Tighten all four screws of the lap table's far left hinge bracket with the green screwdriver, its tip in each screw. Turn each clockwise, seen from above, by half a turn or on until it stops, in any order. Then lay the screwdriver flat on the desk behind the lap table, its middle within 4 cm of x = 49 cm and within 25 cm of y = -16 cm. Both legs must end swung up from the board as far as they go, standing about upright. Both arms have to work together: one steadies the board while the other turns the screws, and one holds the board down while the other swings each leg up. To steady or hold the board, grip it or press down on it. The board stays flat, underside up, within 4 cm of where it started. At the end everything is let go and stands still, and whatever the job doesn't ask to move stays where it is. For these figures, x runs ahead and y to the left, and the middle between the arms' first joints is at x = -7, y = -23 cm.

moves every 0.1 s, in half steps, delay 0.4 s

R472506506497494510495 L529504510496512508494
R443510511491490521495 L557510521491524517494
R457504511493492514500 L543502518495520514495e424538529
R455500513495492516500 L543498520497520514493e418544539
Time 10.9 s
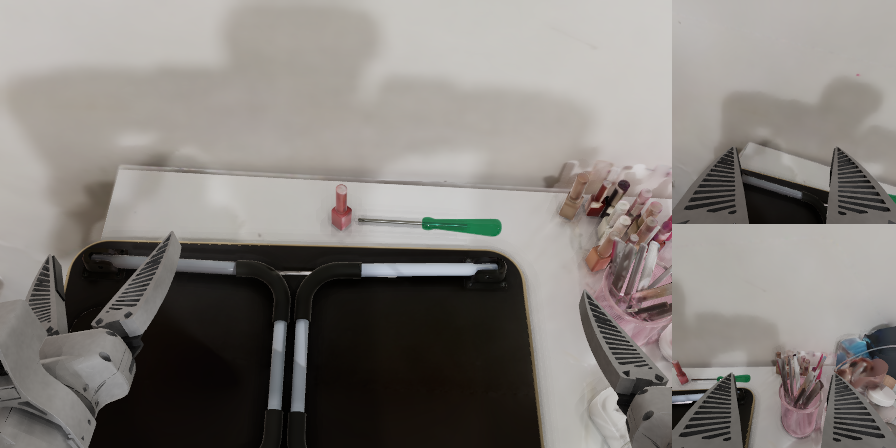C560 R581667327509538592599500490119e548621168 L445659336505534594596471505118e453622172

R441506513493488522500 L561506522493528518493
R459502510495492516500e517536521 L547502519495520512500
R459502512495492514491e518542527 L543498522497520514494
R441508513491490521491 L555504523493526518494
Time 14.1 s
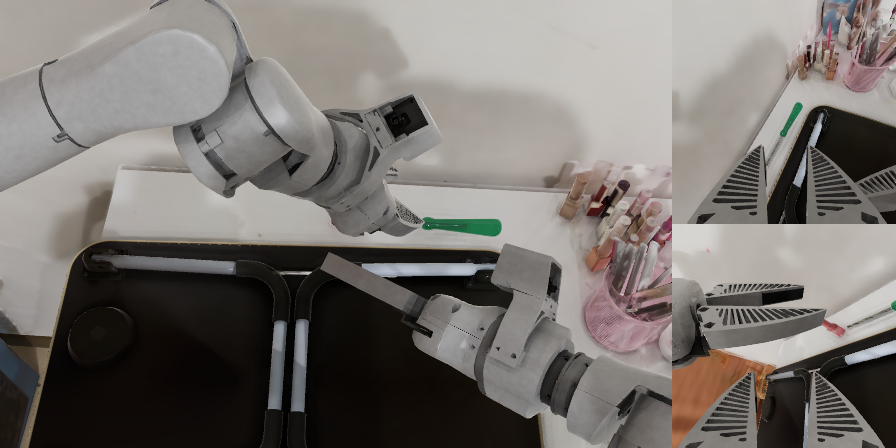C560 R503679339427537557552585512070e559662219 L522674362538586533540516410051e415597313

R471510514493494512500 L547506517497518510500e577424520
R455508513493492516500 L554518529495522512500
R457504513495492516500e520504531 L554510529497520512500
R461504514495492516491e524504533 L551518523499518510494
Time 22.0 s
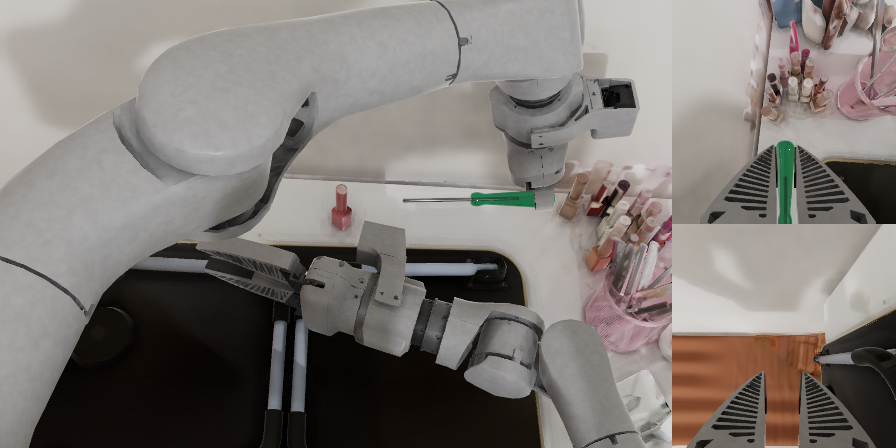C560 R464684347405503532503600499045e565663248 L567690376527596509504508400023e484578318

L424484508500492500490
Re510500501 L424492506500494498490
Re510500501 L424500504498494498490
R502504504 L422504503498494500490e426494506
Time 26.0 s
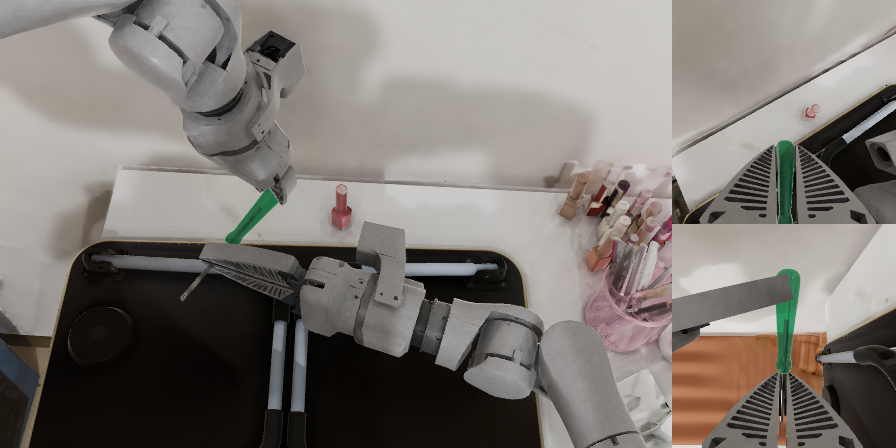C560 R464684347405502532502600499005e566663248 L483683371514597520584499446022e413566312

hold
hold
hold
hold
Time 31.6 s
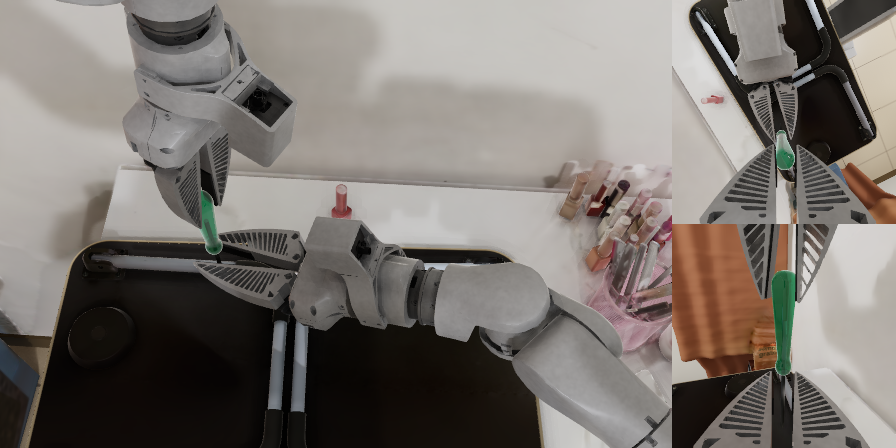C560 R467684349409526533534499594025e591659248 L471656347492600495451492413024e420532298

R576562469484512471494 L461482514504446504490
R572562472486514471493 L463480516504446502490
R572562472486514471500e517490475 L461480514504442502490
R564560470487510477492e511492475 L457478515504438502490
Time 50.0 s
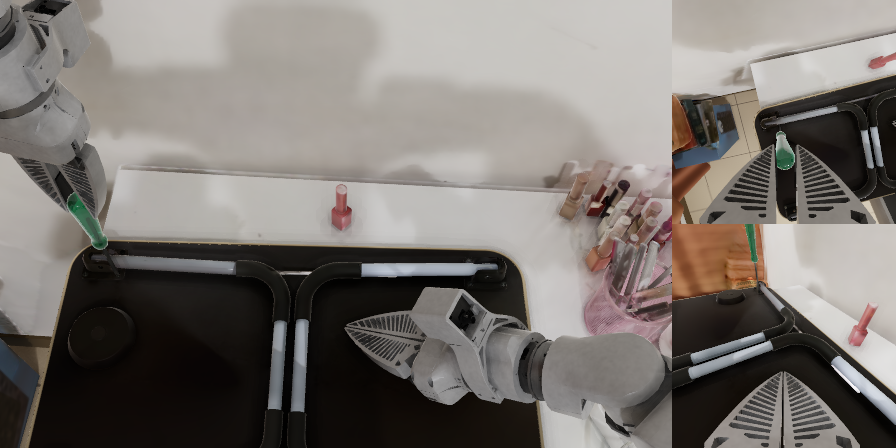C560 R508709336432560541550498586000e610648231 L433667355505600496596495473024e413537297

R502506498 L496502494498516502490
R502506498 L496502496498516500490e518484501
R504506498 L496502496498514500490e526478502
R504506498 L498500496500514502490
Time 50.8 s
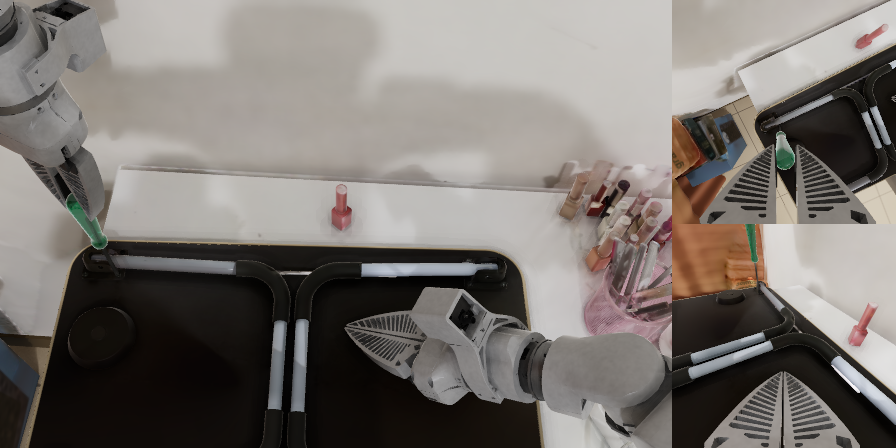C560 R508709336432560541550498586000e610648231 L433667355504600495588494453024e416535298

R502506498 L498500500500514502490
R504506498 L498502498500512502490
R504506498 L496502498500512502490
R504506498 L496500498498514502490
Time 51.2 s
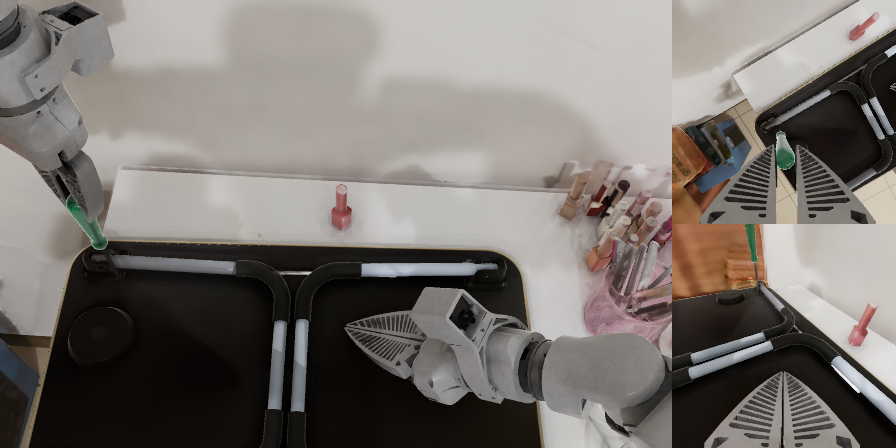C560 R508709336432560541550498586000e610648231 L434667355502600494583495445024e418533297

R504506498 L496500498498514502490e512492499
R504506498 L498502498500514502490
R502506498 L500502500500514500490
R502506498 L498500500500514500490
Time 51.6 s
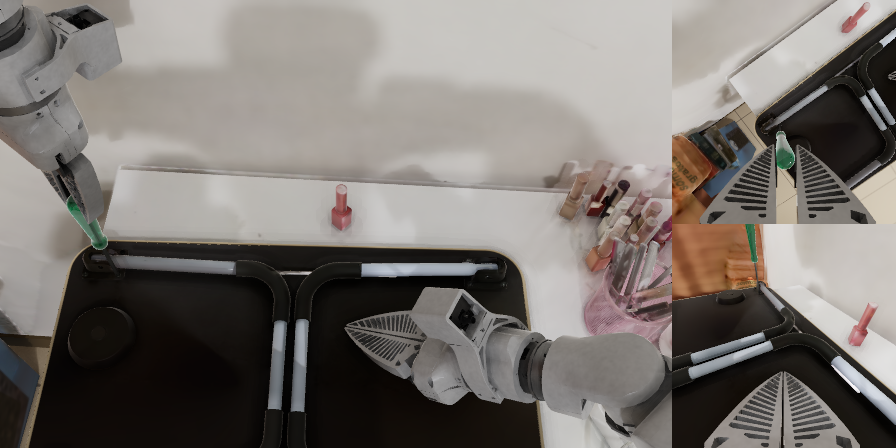C560 R508709336432560541550498586000e610648231 L434667355501600494578495438023e419532298

R504506498 L498502500500514500490
R504506498 L500502498500516502490
R504506498 L500502500500516502490
R504506498 L498500500500516502490
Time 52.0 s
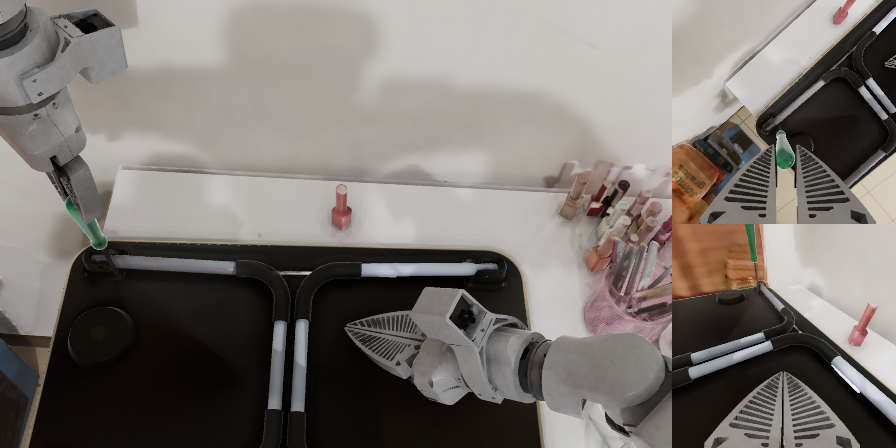C560 R508709336432560541550498586000e610648231 L434667355500600493572495430023e420531297

R504506498 L498500498500518500490
R502506498 L498502498500520500490
R502506498 L498502500500520502490e488506497
R504506498 L498502500500520502490e486508497
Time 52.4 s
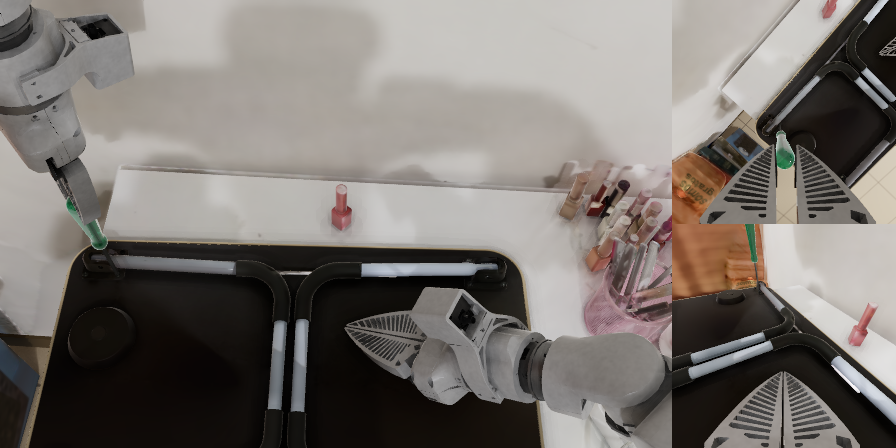C560 R508709336432560541550498586000e610648231 L434667355499600493564495423023e421531297

R504506498 L498502498498520500490
R504506498 L498502500500522500490
R504506498 L500502500500522502490
R504506498 L500500498500524502490
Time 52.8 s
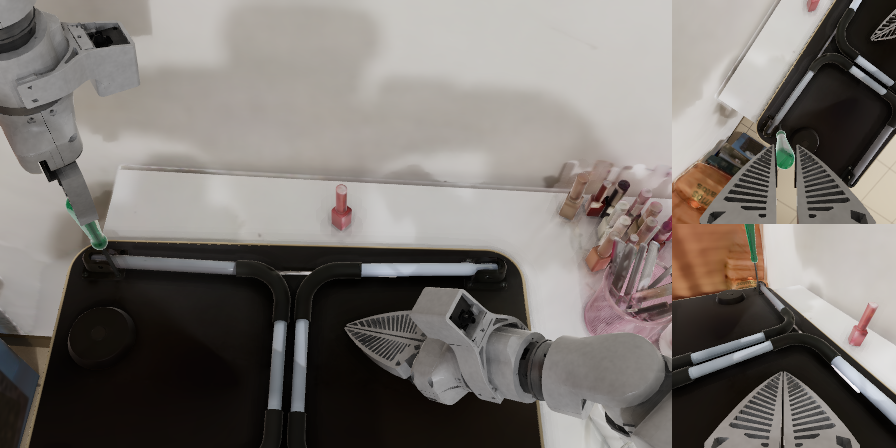C560 R508709336432560541550498586000e610648231 L435667355497600493552496415023e420530296

R502506498 L498502500500526500490e484506495
R502506498 L498502500500526500490e480510493
R504506498 L502502498498526500490
R504506498 L502502500498528500490
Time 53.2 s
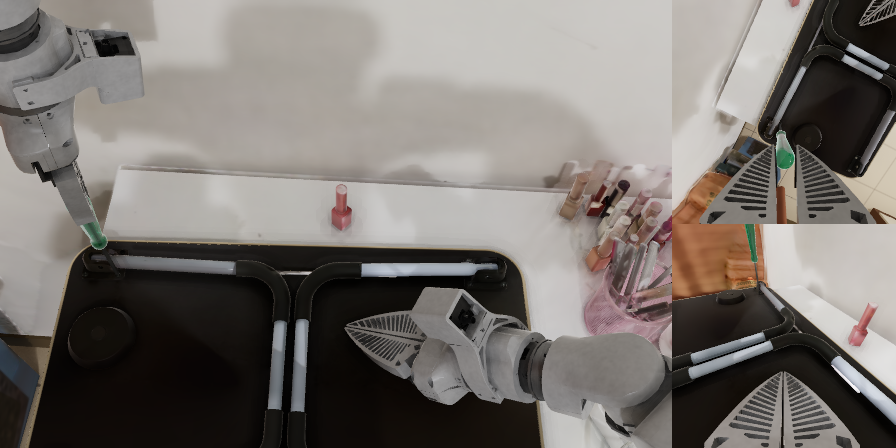C560 R508709336432560541550498586000e610648231 L435667355496600493539496408023e419530296

R504506498 L502502498500528500490
R504506498 L502502498500530502490e481508491
R504506498 L502500498500530502490e478510493
R504506498 L504502496498516498490
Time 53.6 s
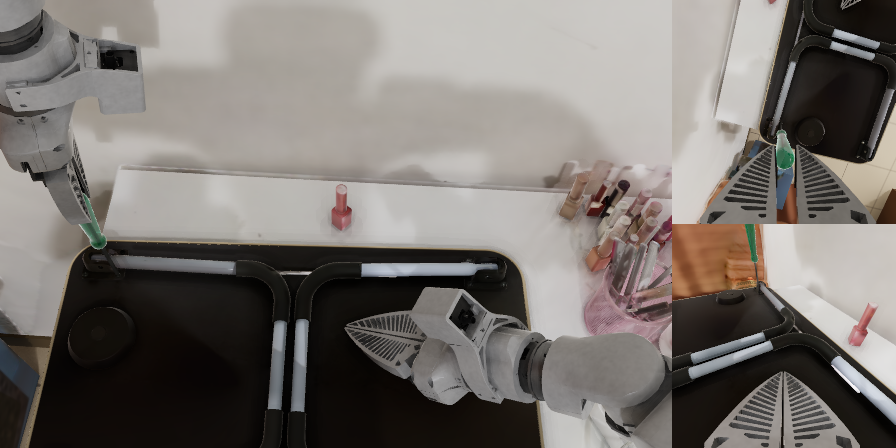C560 R508709336432560541550498586000e610648231 L435667355494600494521495402023e417531295

R502506498 L504502498
R502506498
R504506498
R504506498
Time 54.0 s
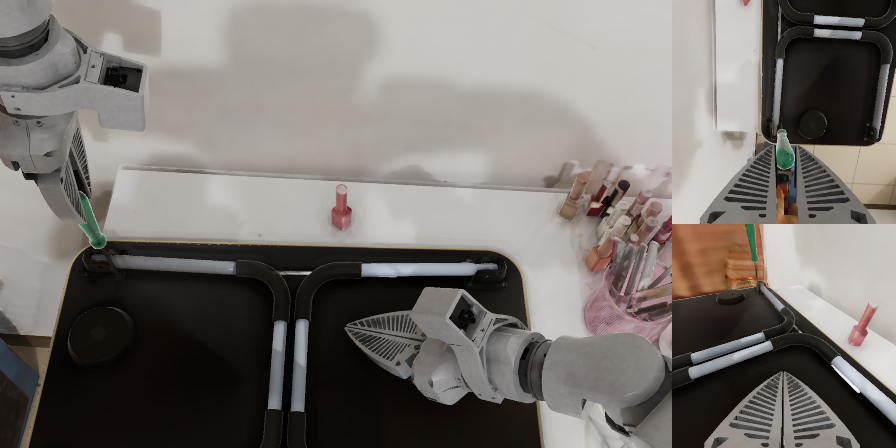C560 R508709336432560541550498586000e610648231 L435667355491599495503495400023e415532294

R504506498
R504506498
R504506498
R502506498
R502506498
R504506498
R504506498
R504506498
R504506498 L498502498500512500490
R502506498 L498502498500524502490
R504506498 L500500498500530502490
R504506498 L500500498498530500490e486506493
R504506498 L500502498498532500490e482510493
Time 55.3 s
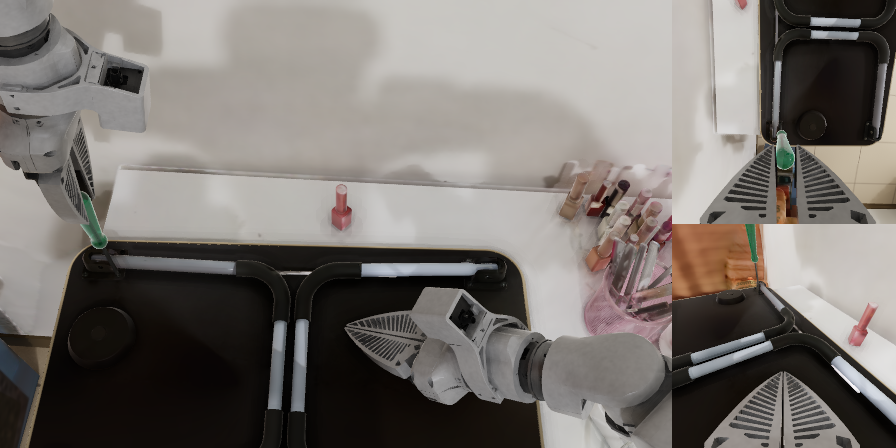C560 R508709336432560541550498586000e610648231 L435667355492600495500495400023e415532294

R504506498 L502502496498530500490
R502506498 L504502496498532500490
R502506498 L502502496498532500490
R504506498 L502502496498532500490
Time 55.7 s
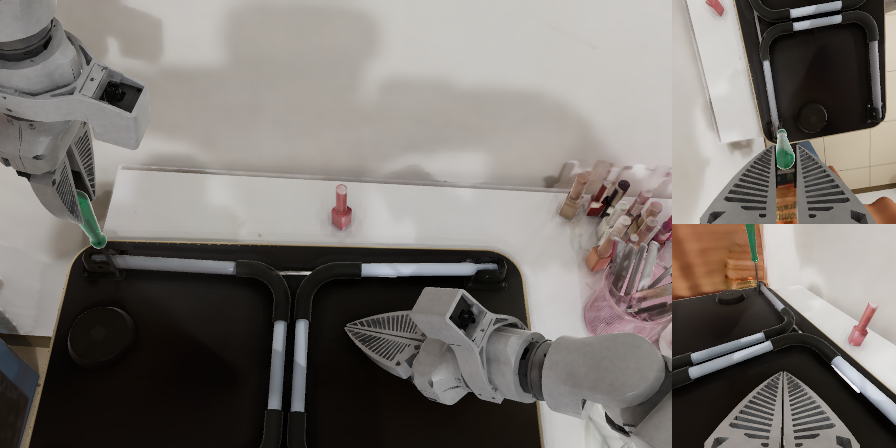C560 R508709336432560541550498586000e610648231 L435667355490599497479495402023e413532292

R504506498 L502502496498532500490
R504506498 L500502494498532500490e484508493
R504506498 L500502494498530500490e482510493
R502506498 L502502494498530500490
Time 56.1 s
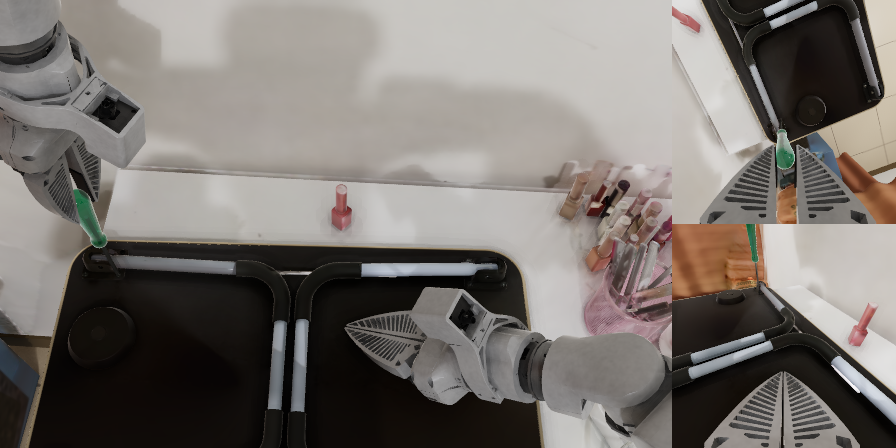C560 R508709336432560541550498586000e610648231 L436667354488599499458494410023e412533291

R502506498 L502502494498532500490
R504506498 L500502494498532500490
R504506498 L500502496498530500490
R504506498 L500502496498530502490
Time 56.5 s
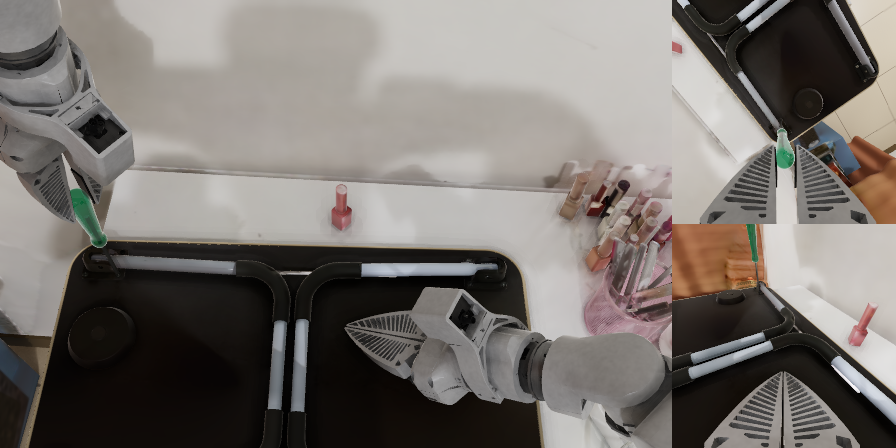C560 R508709336432560541550498586000e610648231 L436667354488599501441493420023e410533290

R504506498 L498502496498532502490
R502506498 L498502496498532500490e486512497
R502506498 L496502496498530500490e484514497
R504506498 L498502496498530500490
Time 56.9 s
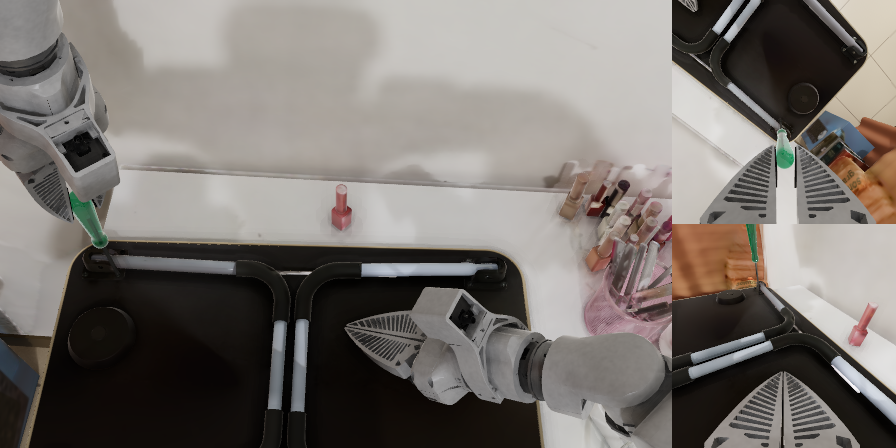C560 R508709336432560541550498586000e610648231 L436667353487599503422492437023e409534290

R504506498 L498502496498530502490
R504506498 L498502498498530502490
R504506498 L498502498498530502490
R502506498 L496502498498530502490e486516501
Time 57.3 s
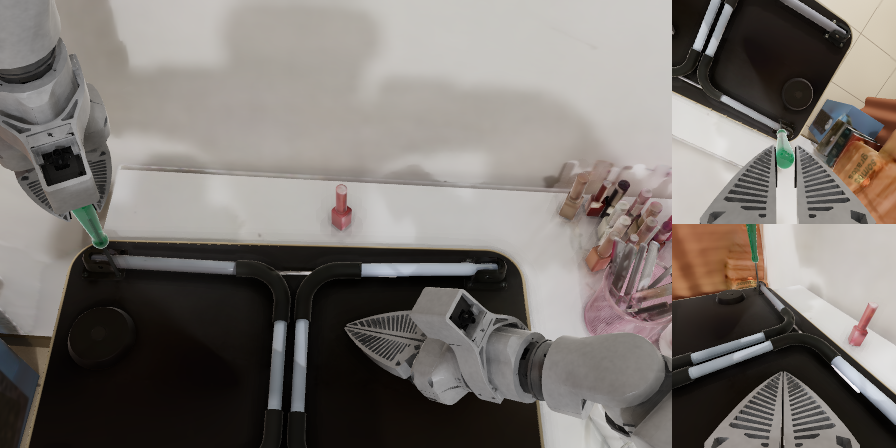C560 R508709336432560541550498586000e610648231 L436667353488599506410491457023e407535289

R502506498 L496502498498530502490e484518499
R504506498 L496502496498528500490
R504506498 L496502498498528502490
R504506498 L496502498498526502490
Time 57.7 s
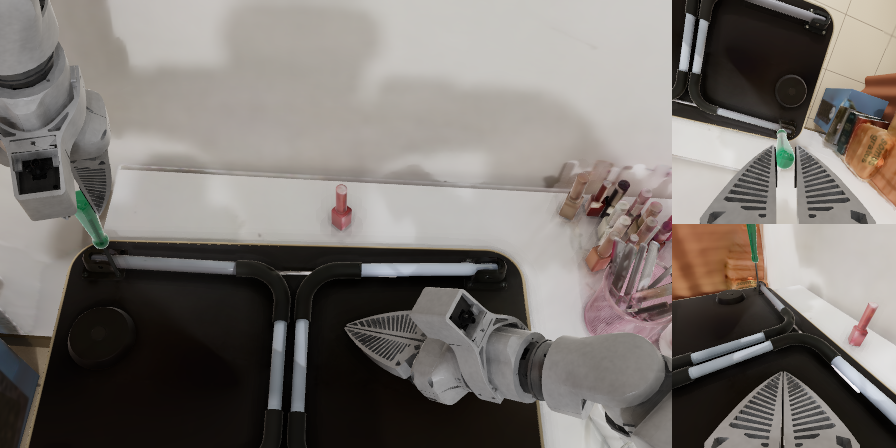C560 R508709336432560541550498586000e610648231 L436667352488599508404490474023e407535289

R502506500 L496502498498526502490
R502506500 L496502500498526502490e488516501
R504506498 L496502500498526502490e486516499
R504506498 L494504498498524500490
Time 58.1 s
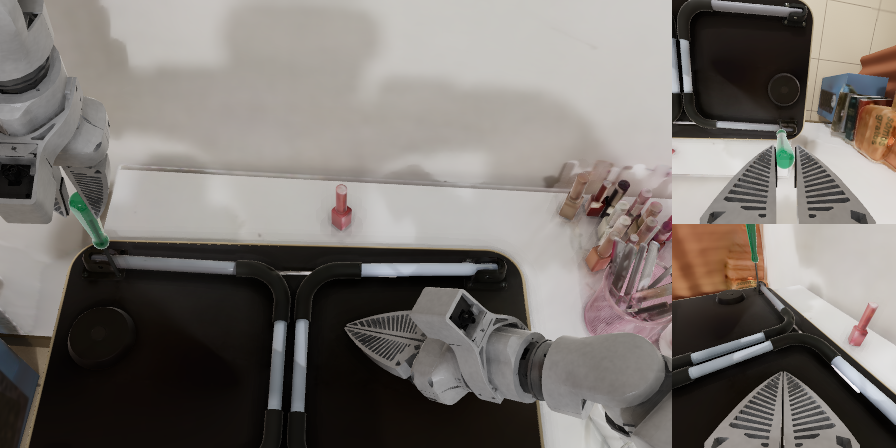C560 R508709336432560541550498586000e610648231 L436667352489599510401489497023e404538289

R502506500 L494502498500522500490
R502506498 L496502498500522502490
R504506498 L496502500498522502490
R504506498 L496502500498520502490
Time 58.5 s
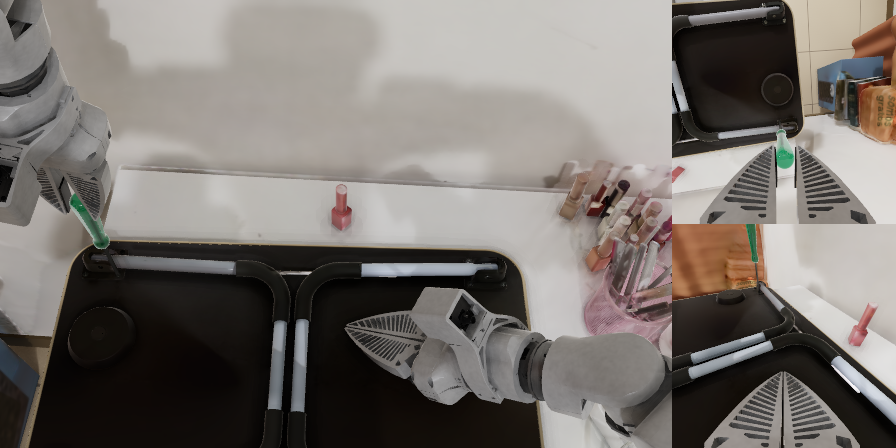C560 R508709336432560541550498586000e610648231 L436667351490599511402489516023e403540289

R502506500 L494502498498518502490
R502506500 L496502498500516502490
R504506498 L496502498500516502490
R504506498 L496502500500512500490
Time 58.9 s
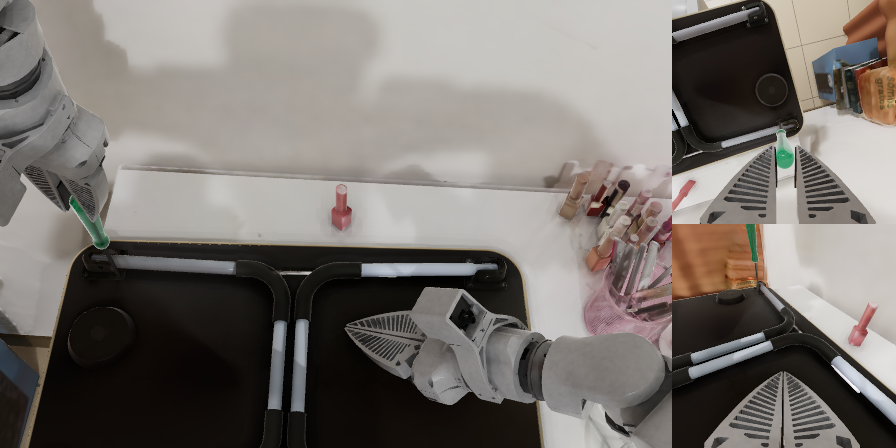C560 R508709336432560541550498586000e610648231 L435667351492599512406488532023e402541289

R502506500 L496502500500510500490e506490500
R504506498 L496502500500508502490e512484501
R504506498 L498500500500506502490
R502506500
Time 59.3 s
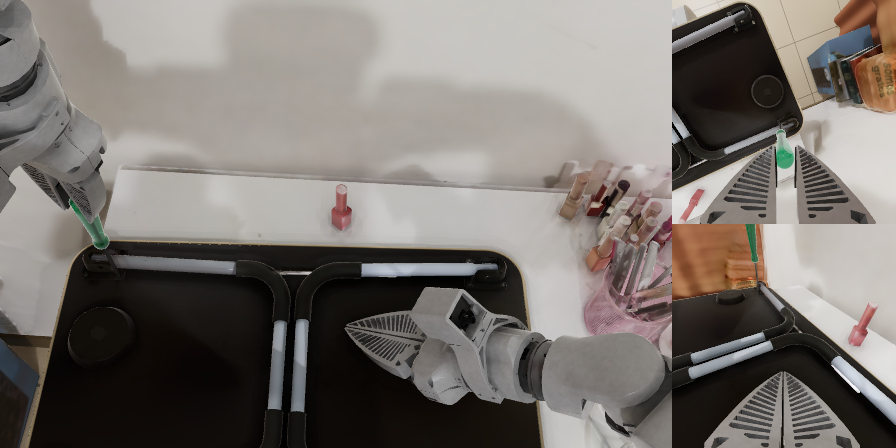C560 R508709336432560541550498586000e610648231 L435667351493599513410488542023e401542289

R502506500
R504506498
R504506498
R502506498
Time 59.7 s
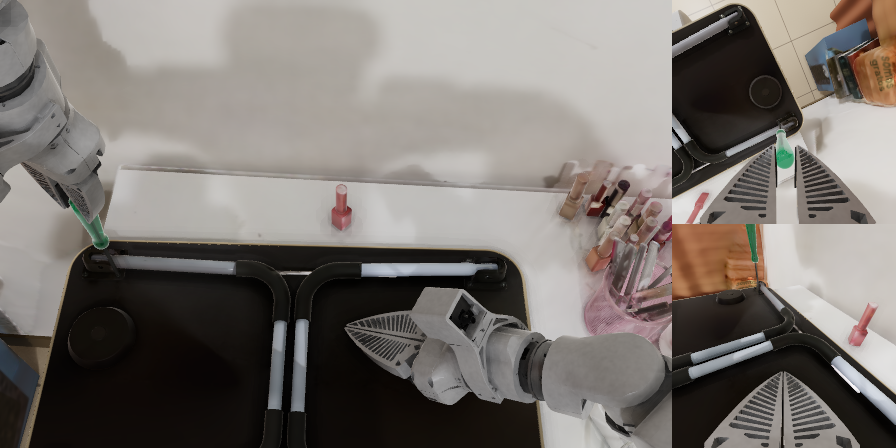C560 R508709336432560541550498586000e610648231 L435667351493599513412488546023e402541289

R502506498
R504506500
R504506500
R502506498
R502506498
R504506498
R504506498
R502506500
R502506500 L496490500
R504506498 L496480500
R504506498 L498464500
R502506500 L502454502
R502506498 L498454504500480500490e533450490
R504506498 L494456506500462502490e548440493
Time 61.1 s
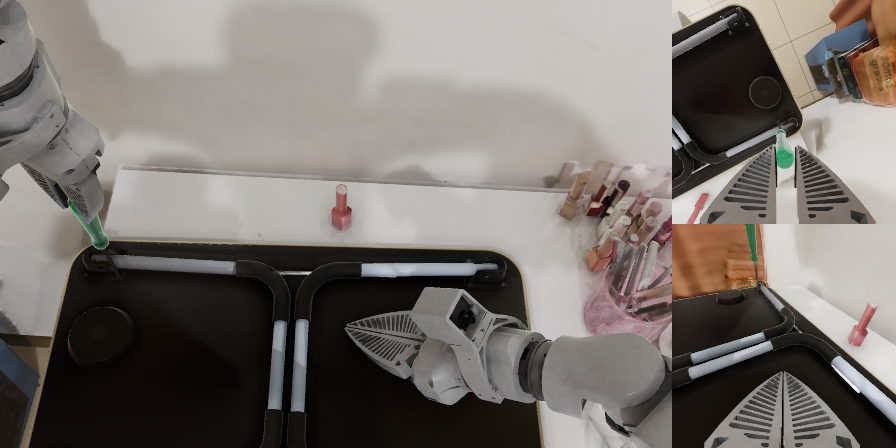C560 R508709336432560541550498586000e610648231 L434667351493599513413488547023e402540288

R504506498 L493460524508448504490
R502506500 L493478522508442504490
R502506500 L491488517506432504490
R504506498 L493490512506426502490e508494500
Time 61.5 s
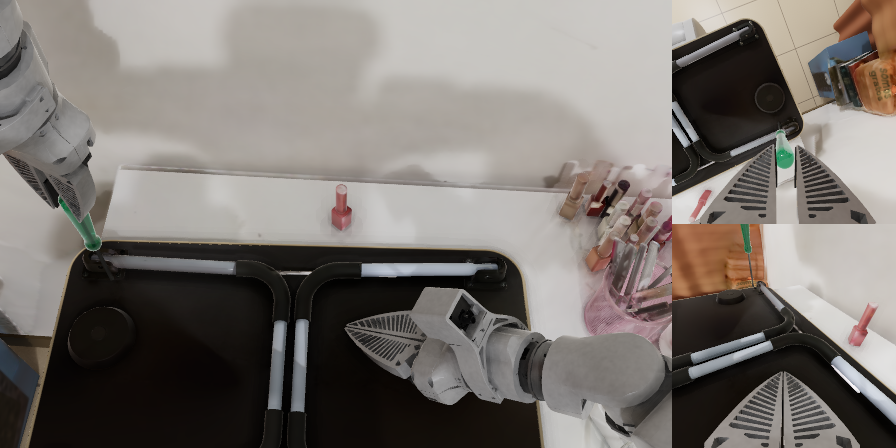C560 R508709336432560541550498586000e610648231 L434661348492599509409489539023e405535287

R504506498 L491490513508418504490e496502496
R502506498 L494496506506412502490
R502506498 L492498504506408502490
R504506500 L490496505506406502490
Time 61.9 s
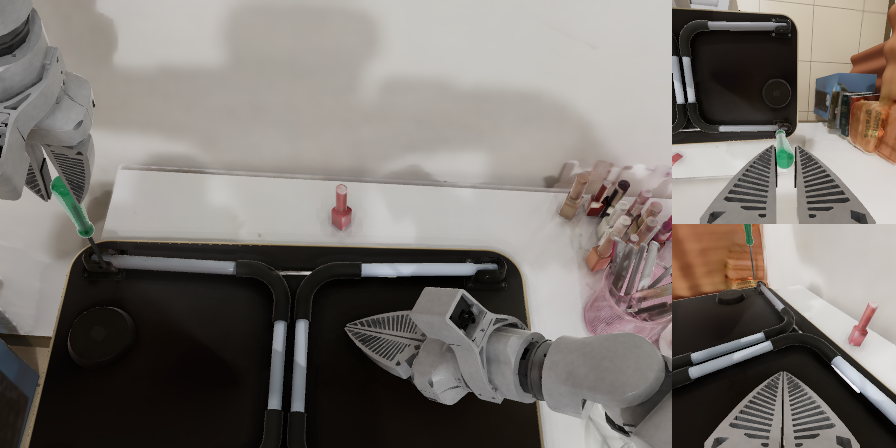C560 R508709336432560541550498586000e610648231 L434658351487599507401487496023e413528288

R504506500 L488496503506404502490
R502506498 L488498503504402502490
R502506498 L490498501504402502490
R504506498 L488498501504402502490
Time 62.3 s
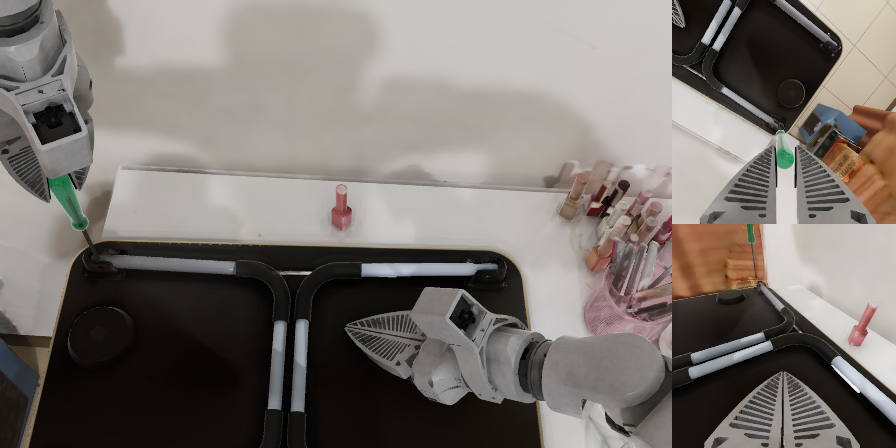C560 R508709336432560541550498586000e610648231 L434657353484599501422488438023e414528288

R504506500 L488498505506404502490
R502506500 L486500505506406502490
R502506498 L486500501504410502490e493524520
R504506498 L486500499504412502490e485530521
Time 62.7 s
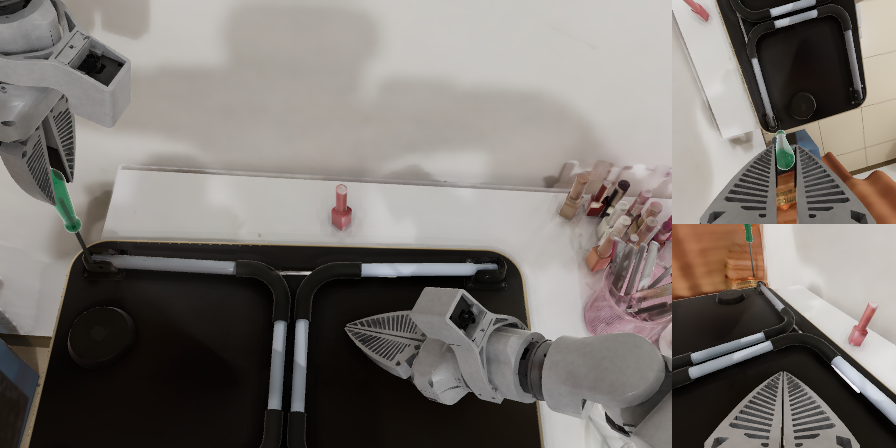C560 R508709336432560541550498586000e610648231 L432657354486599492479490403023e417527290

R504506498 L486506495502420500490
R502506498 L484506495502428500490
R502506500 L486504495502442500490
R504506500 L483504491500452498490e496508504
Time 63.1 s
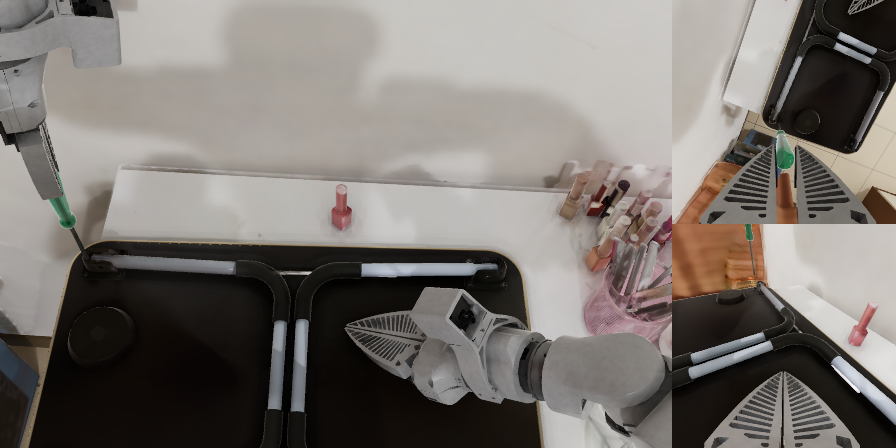C560 R508709336432560541550498586000e610648231 L430656356492599490542494409023e418530294

R504506498 L486504493500458498490e512490501
R504506498 L486494509504462500490
R502506500 L491492513506462500490
R502506498 L488498503504460500490
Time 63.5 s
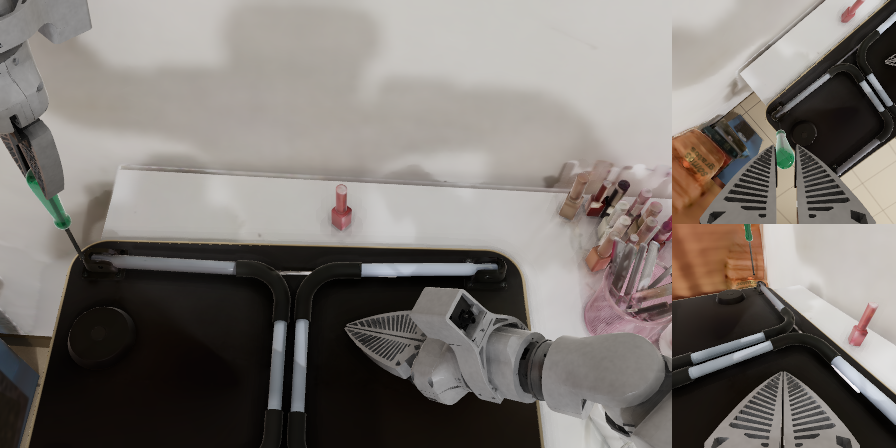C560 R508709336432560541550498586000e610648231 L427657355498599489578495437023e414535296

R504506498 L486496503504458500490e524474495
R504506498 L489494511506458500490e528470494
R502506500 L493496516508476502490
R502506500 L499508510506494500490
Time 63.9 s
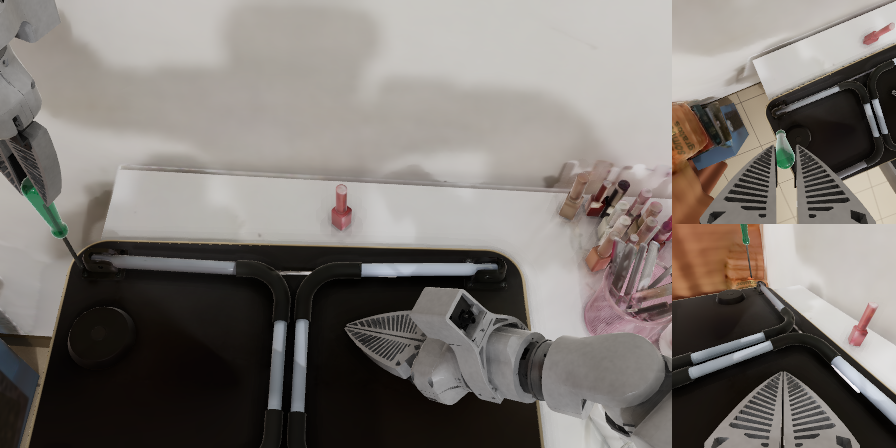C560 R508709336432560541550498586000e610648231 L424658354503599490592494462023e415534296

R504506498 L506520500
R504506498 L502524500
R502506498 L498524500
R502506498 L498522500
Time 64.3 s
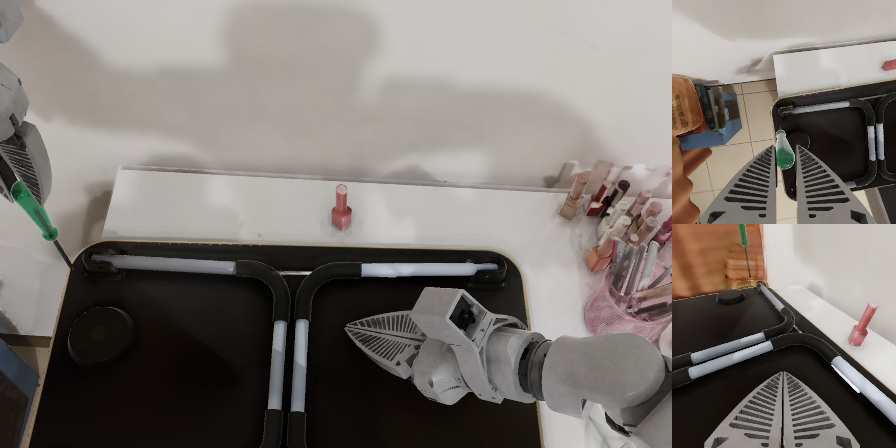C560 R508709336432560541550498586000e610648231 L422660354505600493598494483023e418531296

R504506500 L498514500
R504506500 L498508500
R502506498 L498504502e490512503
R502506498 L498504502e488512503
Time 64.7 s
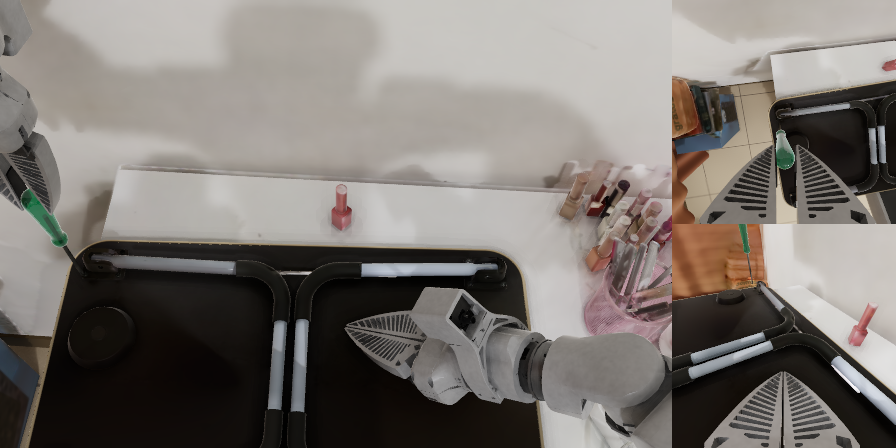C560 R508709336432560541550498586000e610648231 L422664354506600493598493482023e417533296

R504506498
R504506498
R502506500
R502506500
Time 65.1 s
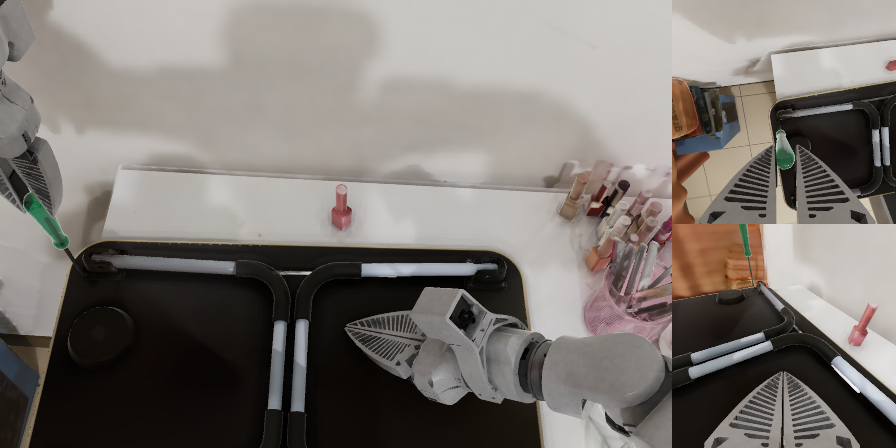C560 R508709336432560541550498586000e610648231 L422665354505600494598494482023e416534296

R504506498
R504506498
R502506498
R502506498
R504506500
R504506500
R502506498
R502506498
R504506498
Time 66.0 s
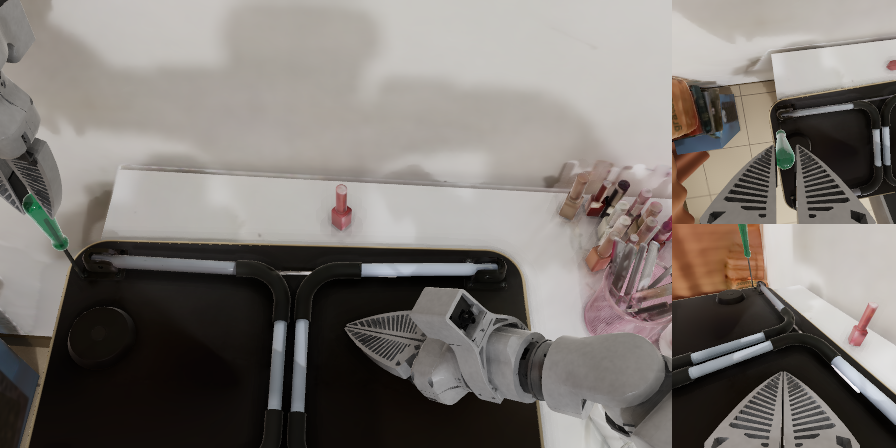C560 R508709336432560541550498586000e610648231 L422666354505600493598494482023e415535296

R504506500 L500498502502498500490
R502506500 L500496504504498500490
R502506498 L500498504
R504506498 L502500504
R504506498 L500502502
R502506498 L500504500e488508497
R502506500 Le488508497
R504506500 L502504496
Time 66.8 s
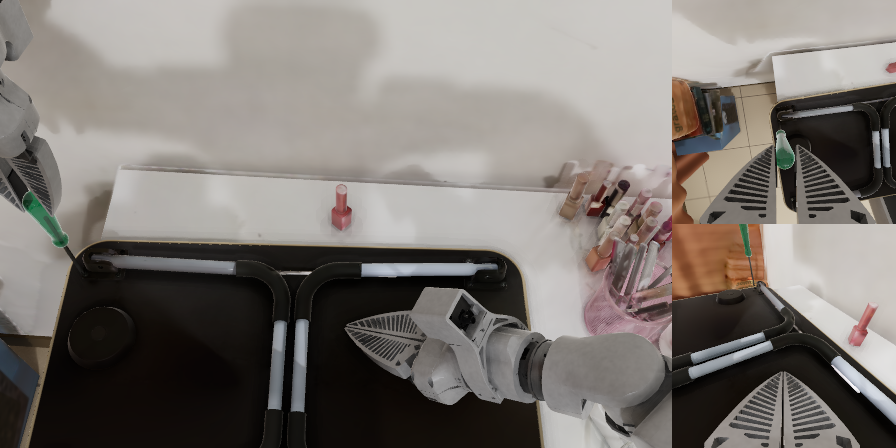C560 R508709336432560541550498586000e610648231 L422665354505600495598494483023e414534295

R504506498
R504506498
R502506500
R502506498
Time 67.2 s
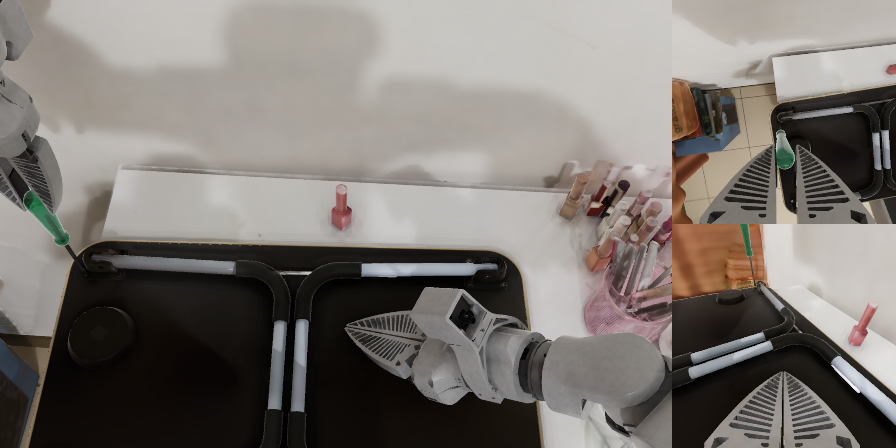C560 R508709336432560541550498586000e610648231 L422665355505600495598494483023e413535295

R504506498
R504506498
R502506500
R502506500
R504506498
R504506498
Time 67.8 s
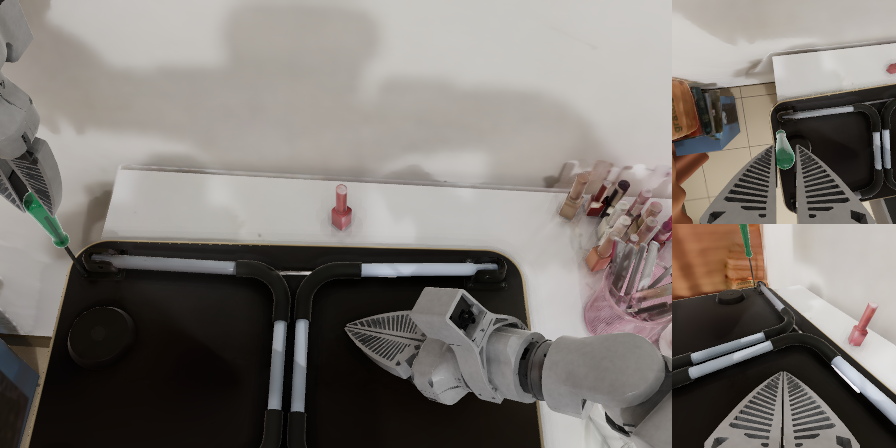C560 R508709336432560541550498586000e610648231 L422666354505600495598494483023e413535295

R502506498
R502506498
R504506500
R504506500 L500502500
R502506498
R502506498
R504506498 L500502502
R504506500
R502506500
R502506498
R504506498 L500502502
R504506498
R502506498
R502506500
R504506500
R504506498
R504506498 L500502500
R502506498
R502506498
R504506500
R504506500
R502506498
R502506498 L500502500
R504506498
R504506500 L500502500e492506498
R502506500 L500504500e492508498
R502506498 L498504496
R504506498 L498504496
R504506498 L498504496
R502506498 L500502496
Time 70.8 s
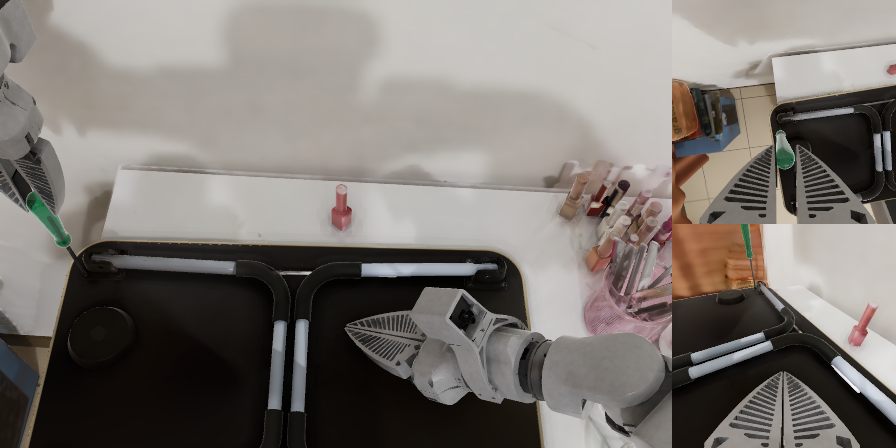C560 R508709336432560541550498586000e610648231 L422666355505600496598494483023e412536295

R502506498
R504506500
R504506500
R502506498
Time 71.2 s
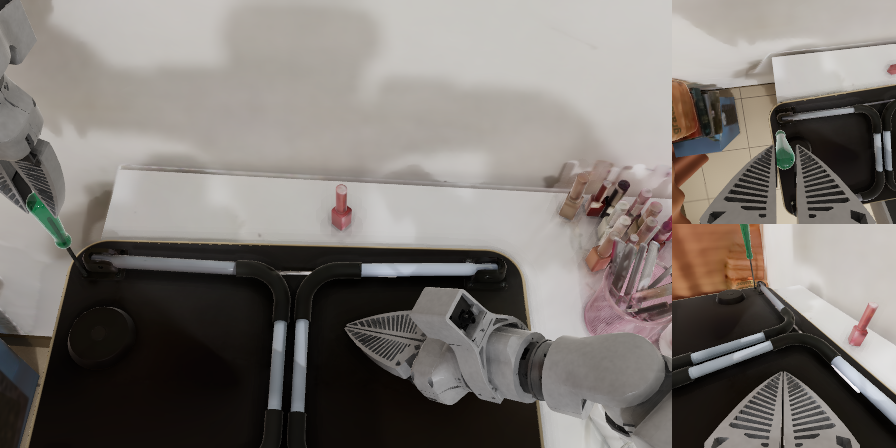C560 R508709336432560541550498586000e610648231 L422667355505600496598494483023e412537295

R502506498
R504506498
R504506498
R502506500
R502506500
R504506498
R504506498 L500500500500504500490
R502506498 L500500500500508500490
R502506498 L500502500500512500490
R504506500 L500502500500512500490
R504506498 L500502500500514500490
R502506498 L500500500500516500490
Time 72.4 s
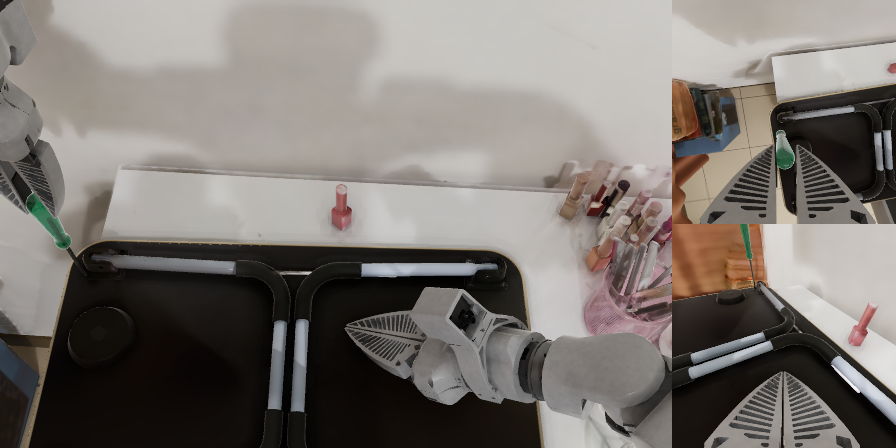C560 R508709336432560541550498586000e610648231 L422667355505600495598494483023e412537295

R502506500 L500500500498516500490e514490505
R504506498 L500500500498514500490e520486505
R504506498 L502500502500514500490
R502506500 L502500502500514500490
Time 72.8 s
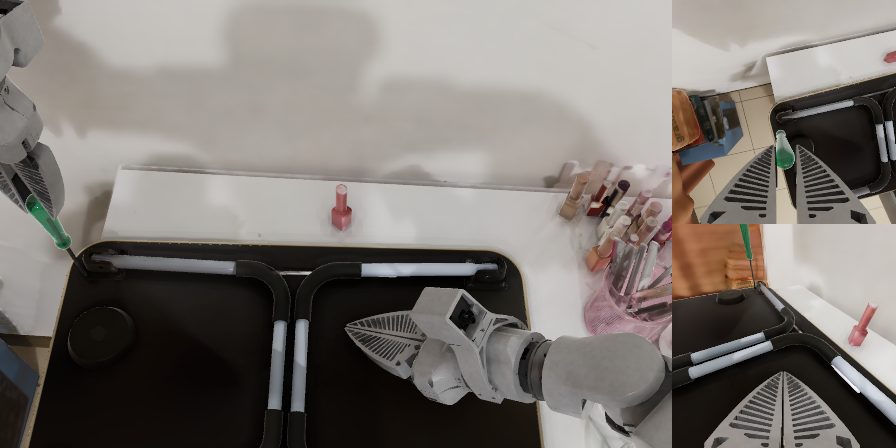C560 R508709336432560541550498586000e610648231 L422667355504600495596494473023e411538295

R502506498 L502500502500514500490
R504506498 L502500502500514500490e516486501
R504506498 L502500500500514500490e518482501
R502506498 L502498502502516500490
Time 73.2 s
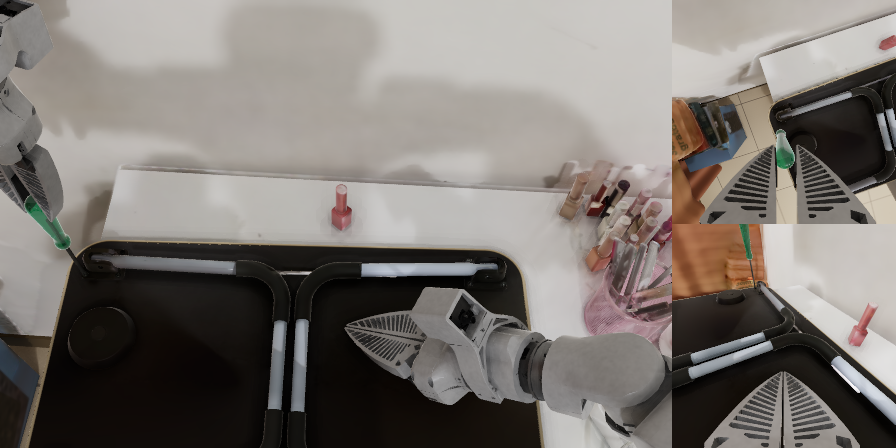C560 R508709336432560541550498586000e610648231 L422667355504600493593494463023e413536296

R502506498 L502500502500516500490
R504506498 L502500502500514500490
R504506500 L502500502500516500490
R502506500 L502500502500516500490
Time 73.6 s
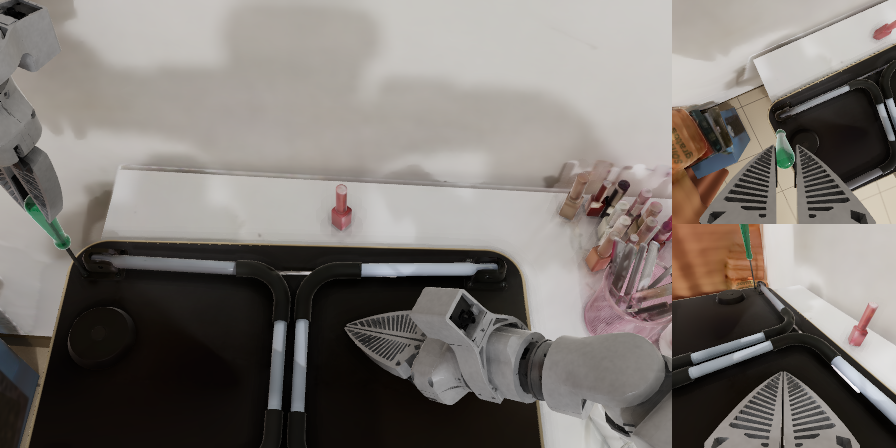C560 R508709336432560541550498586000e610648231 L422667355503600493589494455023e414535296

R502506498 L504500502500516500490e510490499
R504506498 L504500502500516500490e510490499
R504506498 L502500504502518500490
R502506498 L502500502500518500490
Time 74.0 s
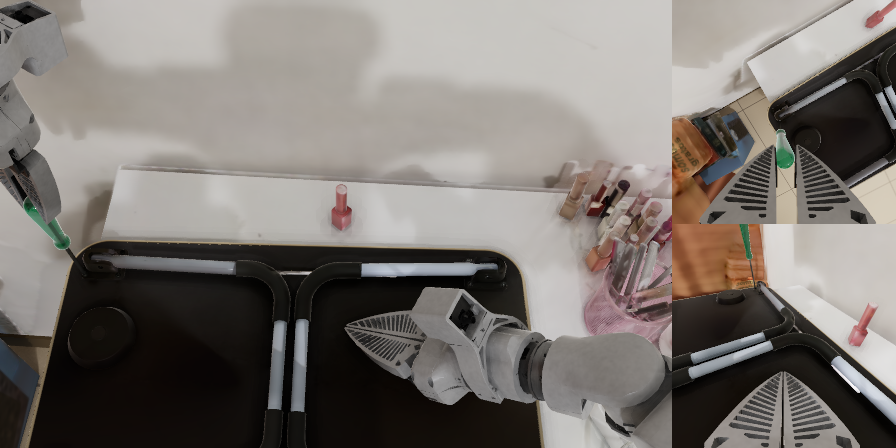C560 R508709336432560541550498586000e610648231 L422667355502600492585494447023e415535296

R502506498 L502500502500518500490
R504506498 L502500502500520500490
R504506498 L502500502500522500490
R502506500 L502500502500522500490
